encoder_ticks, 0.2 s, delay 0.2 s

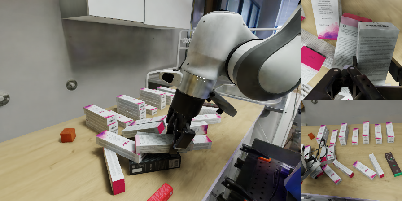R joints 21 -14 14 -164 1 165 -17, 349 233 83, 22 11 -97, -76 64 -10, 54. Camera 135 569 365, 62 -70 -35, -75 -66 2
2291,1893,2207,182,2062,3923,1853,54

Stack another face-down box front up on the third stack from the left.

2272,1894,2218,186,2046,3918,1859,6
